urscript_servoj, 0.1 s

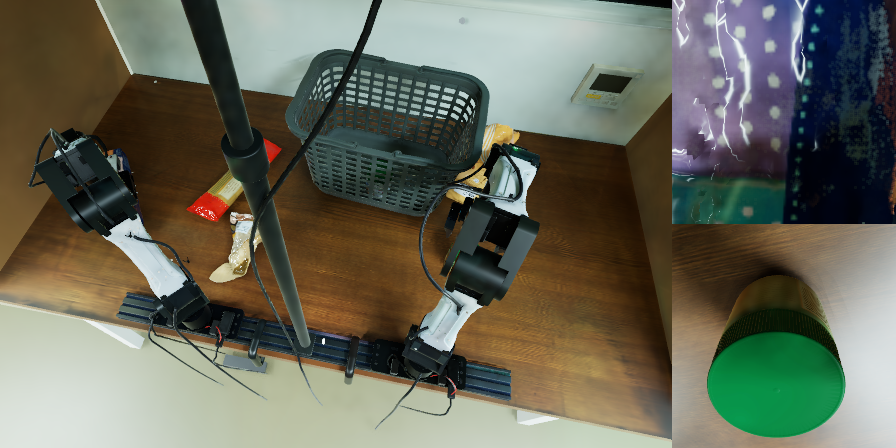R joints -15 99 77 -74 0 -2, 274 -329 125, -9 2 -100, -21 -98 0, 106. L joints 51 108 71 -42 1 17, 239 548 60, 15 13 -98, 59 -81 -2, 70. Camera -222 -116 963, 49 10 -86, 20 -98 0
servoj([-0.2695, 1.7323, 1.3473, -1.2870, 0.0032, -0.0387]) # right
rq_move(29) # right
servoj([0.8862, 1.8835, 1.2470, -0.7382, 0.0140, 0.2969]) # left
rq_move(106) # left

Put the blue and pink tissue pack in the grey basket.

rq_move(28) # right
servoj([0.8852, 1.8266, 1.2746, -0.7380, 0.0134, 0.2967]) # left
rq_move(193) # left
